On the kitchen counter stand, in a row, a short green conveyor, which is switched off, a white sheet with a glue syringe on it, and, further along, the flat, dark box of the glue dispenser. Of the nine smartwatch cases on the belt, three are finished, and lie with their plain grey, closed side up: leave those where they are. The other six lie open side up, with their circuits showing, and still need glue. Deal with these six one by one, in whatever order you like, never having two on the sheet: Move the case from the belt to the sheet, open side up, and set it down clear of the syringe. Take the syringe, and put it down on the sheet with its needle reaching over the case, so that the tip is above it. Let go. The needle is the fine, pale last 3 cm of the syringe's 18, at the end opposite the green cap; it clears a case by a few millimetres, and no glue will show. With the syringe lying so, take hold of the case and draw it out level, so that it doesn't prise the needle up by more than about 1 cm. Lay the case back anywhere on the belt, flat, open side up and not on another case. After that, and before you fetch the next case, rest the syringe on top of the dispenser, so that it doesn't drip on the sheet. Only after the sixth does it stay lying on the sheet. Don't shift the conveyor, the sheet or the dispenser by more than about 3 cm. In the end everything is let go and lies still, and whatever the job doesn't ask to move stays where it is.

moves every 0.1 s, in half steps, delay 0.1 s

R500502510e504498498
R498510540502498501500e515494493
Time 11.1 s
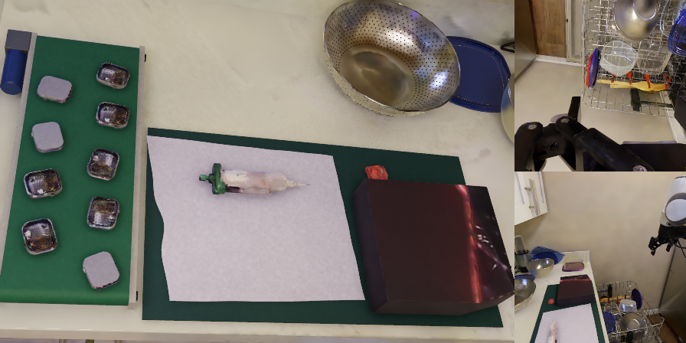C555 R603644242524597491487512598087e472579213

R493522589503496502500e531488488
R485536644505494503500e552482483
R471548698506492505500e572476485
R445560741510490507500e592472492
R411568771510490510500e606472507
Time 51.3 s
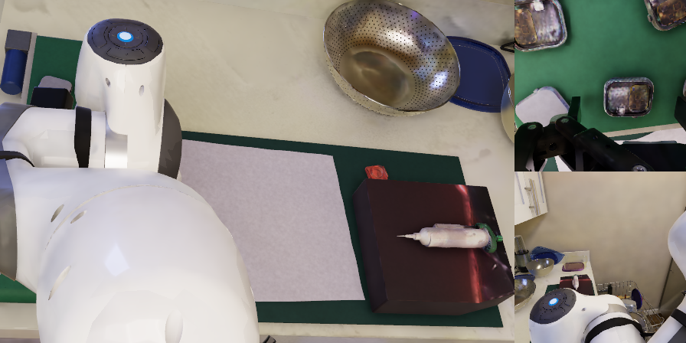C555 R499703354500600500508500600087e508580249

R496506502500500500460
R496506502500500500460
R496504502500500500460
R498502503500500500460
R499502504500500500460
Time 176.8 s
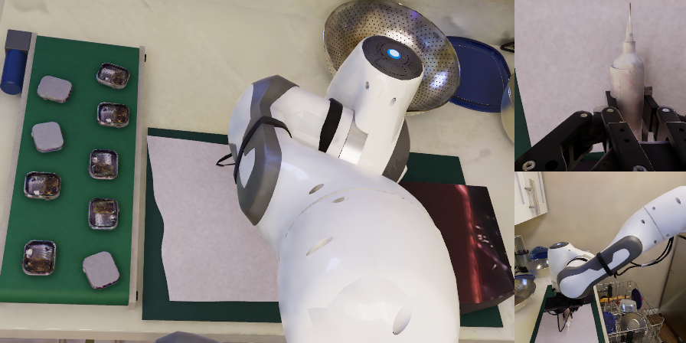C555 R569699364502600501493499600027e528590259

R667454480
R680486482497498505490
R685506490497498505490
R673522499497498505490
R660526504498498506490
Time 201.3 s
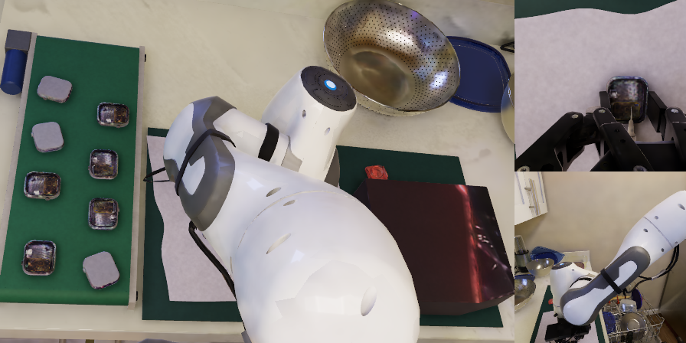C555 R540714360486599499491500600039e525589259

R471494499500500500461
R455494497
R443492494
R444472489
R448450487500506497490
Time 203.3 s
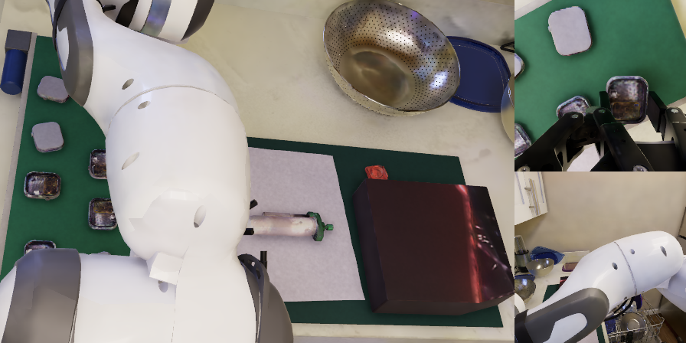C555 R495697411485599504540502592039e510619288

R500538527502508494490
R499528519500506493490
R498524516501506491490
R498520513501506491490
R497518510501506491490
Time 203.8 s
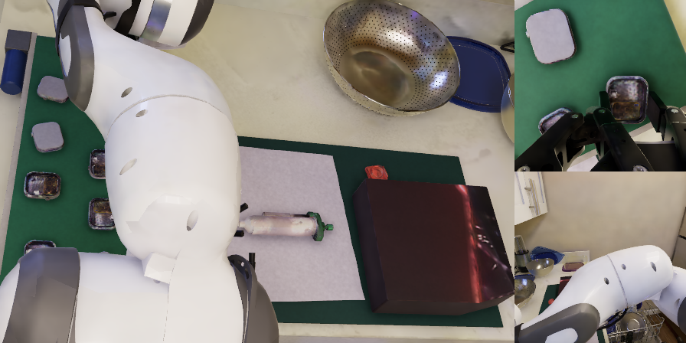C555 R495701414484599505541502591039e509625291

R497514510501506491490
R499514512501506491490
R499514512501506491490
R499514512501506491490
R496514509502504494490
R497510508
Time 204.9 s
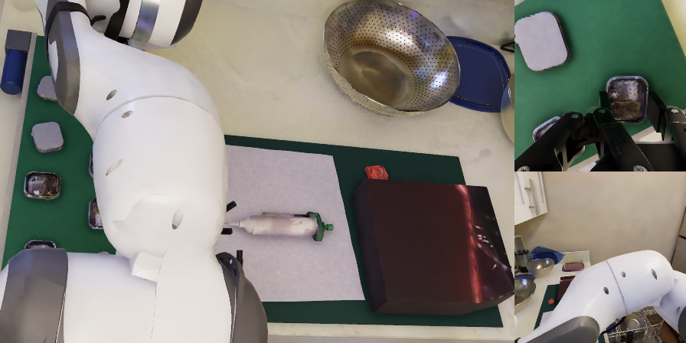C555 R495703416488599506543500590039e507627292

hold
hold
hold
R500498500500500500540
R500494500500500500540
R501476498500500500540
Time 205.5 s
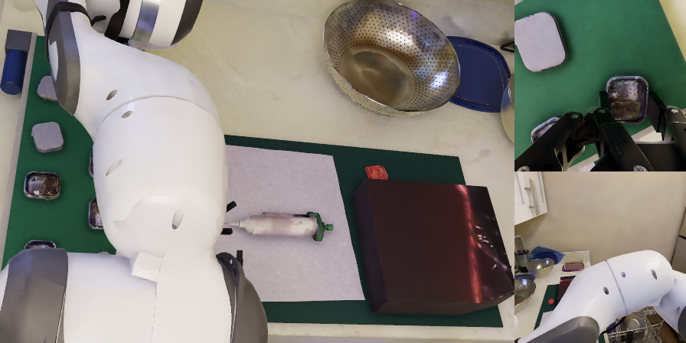C555 R495703416488599506543500590043e507627291

R502458497500500500540
R508420486500500500532
R515386472497500500522
R522376452494500501513
R526380443494498501500
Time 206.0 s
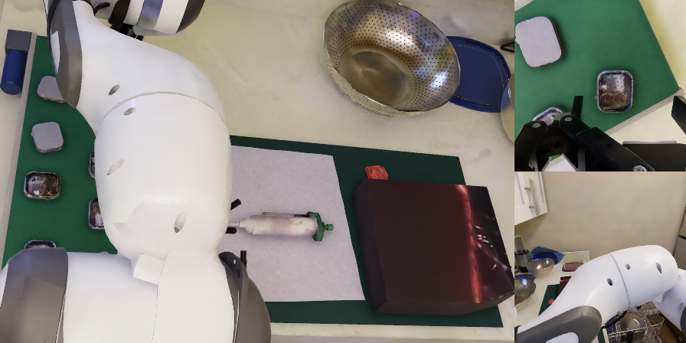C555 R497694417489599509544497590085e508624290

R522410442493498503500
R514438439492498501500
R506464443490496503500
R498478447490496503500
R494486454492496504500
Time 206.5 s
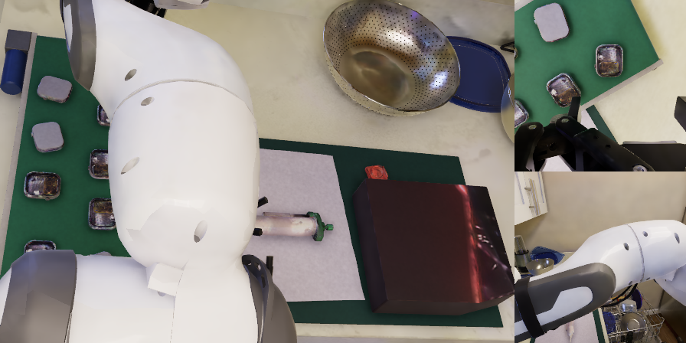C555 R502679413490599510545496589087e510615286

R492490460492496504500
R491492464492496504500
R491492469494496505500
R491494469494496505500
R491492469494496505500
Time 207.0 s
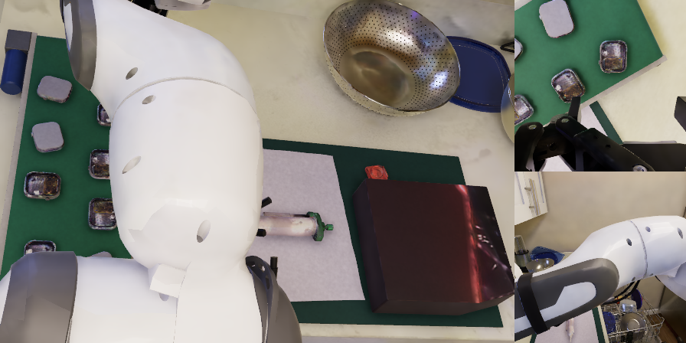C555 R503679412490599509545496589087e510613285

R493494473495496504500
R494496478496496502500
R498500486
R497504493
R500504500
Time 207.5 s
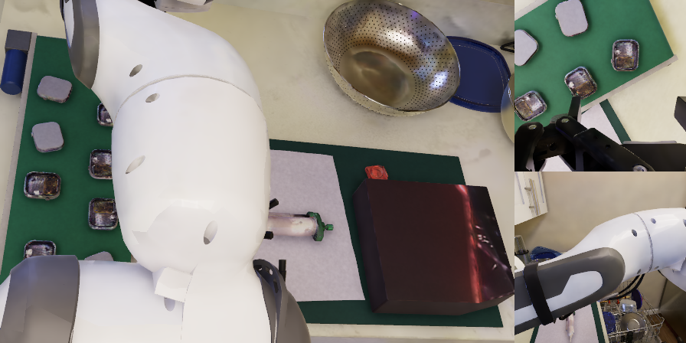C555 R501677408489599506544499590087e510610283

R500504503
R501502506
R501500506
R500500507
R500500507
R500500507
R500500507
R500500507
R500500507
R500500507
R500500507
R500500507
R501500506
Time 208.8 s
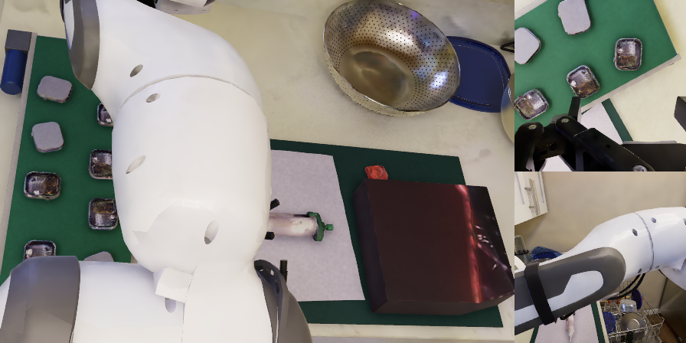C555 R501677407489599506543500590087e511610283

R499502504
R499504504
R499504504
R499504504
R499502502
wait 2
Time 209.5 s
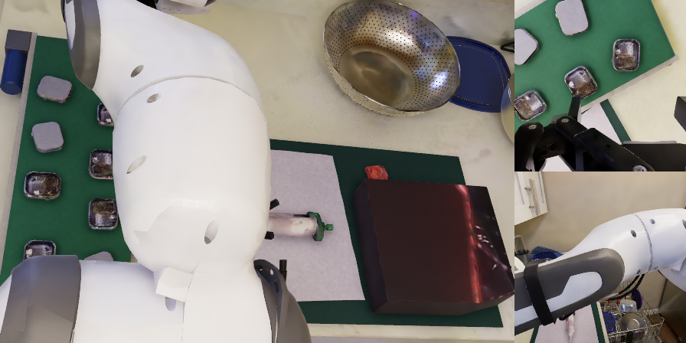C555 R502678408488599506543499590087e511610283

hold
hold
hold
hold
hold
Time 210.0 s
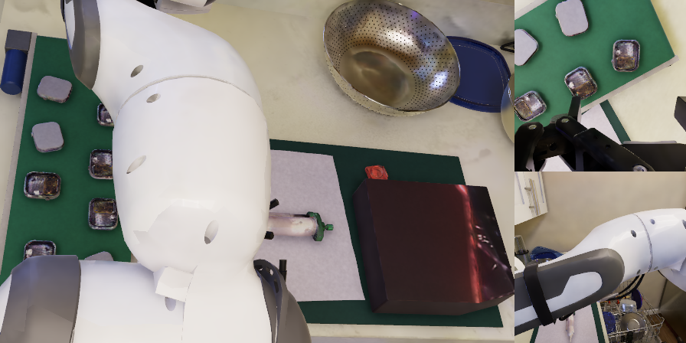C555 R501678408488599506543499590087e511610283

hold
hold
hold
hold
hold
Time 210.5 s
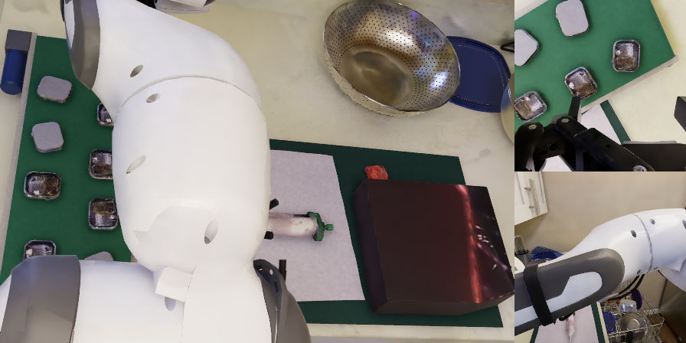C555 R501678408488599506543499590087e511610283

done
